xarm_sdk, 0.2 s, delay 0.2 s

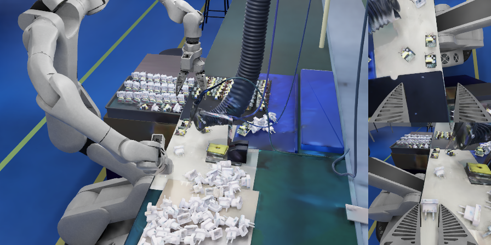R 437 -199 23, -5 74 -67, 100 8 1, 44. L 453 264 114, 0 -9 -100, -99 11 -1, 119. Camera 820 -1704 1066, -17 86 -48, 98 20 0
right.set_servo_cartesian([436.7, -199.1, 22.8, 179.1, -48.3, 95.4])
right.set_gripper_position(309)
left.set_servo_cartesian([453.0, 263.6, 113.6, -179.4, -5.0, -96.5])
left.set_gripper_position(840)

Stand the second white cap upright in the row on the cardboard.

right.set_servo_cartesian([434.6, -197.9, 22.5, 179.2, -48.0, 95.5])
right.set_gripper_position(164)
left.set_servo_cartesian([452.9, 263.6, 113.6, -179.4, -5.0, -96.5])
left.set_gripper_position(848)
